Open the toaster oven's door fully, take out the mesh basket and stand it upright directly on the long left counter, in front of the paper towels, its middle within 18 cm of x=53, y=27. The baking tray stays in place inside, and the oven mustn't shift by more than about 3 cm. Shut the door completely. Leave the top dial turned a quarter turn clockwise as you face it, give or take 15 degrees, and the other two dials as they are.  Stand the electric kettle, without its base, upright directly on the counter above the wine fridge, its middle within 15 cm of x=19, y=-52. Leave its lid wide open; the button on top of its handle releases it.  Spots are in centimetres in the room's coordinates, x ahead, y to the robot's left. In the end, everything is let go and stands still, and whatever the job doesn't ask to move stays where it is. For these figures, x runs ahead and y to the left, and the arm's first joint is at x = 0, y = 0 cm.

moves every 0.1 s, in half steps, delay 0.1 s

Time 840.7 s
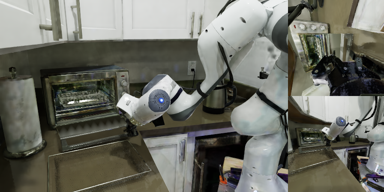C515 R476596465462555574525584452057e591494391

R496502498
hold
hold
R504498500
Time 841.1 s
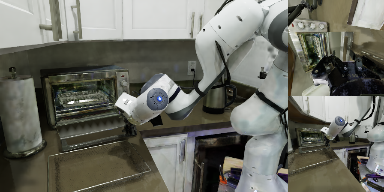C515 R474597464461556573525583450057e590493393

R504498500
R504498502
R504498502
R504498502
R504498502
R504498502
R504498502
R504498502
R504500500
R504500500
hold
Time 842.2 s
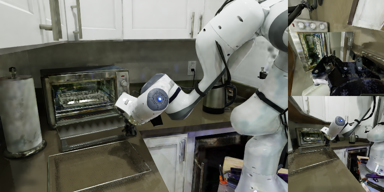C515 R475596465461555574525583451057e590493393

hold
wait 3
R495506507
R491512515
R485518530
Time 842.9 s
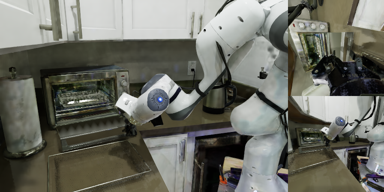C515 R475596465461555574526584452057e590494393

R478524540
R468522549
R459518552
R456512548494500503500
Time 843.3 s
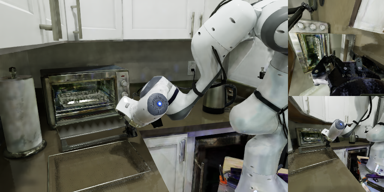C515 R475600470462553575527585454057e587493397

R458506542492500503500
R463494529490500505500
R468482521488502505500
R471464517490500503500
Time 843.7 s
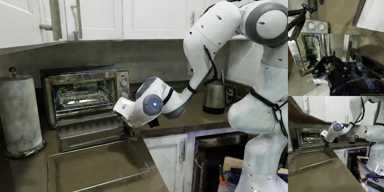C515 R472602475462555575527584453057e583492409

R475450516
R477434516494500499500
R477418516494500499500
R474398524496500498500
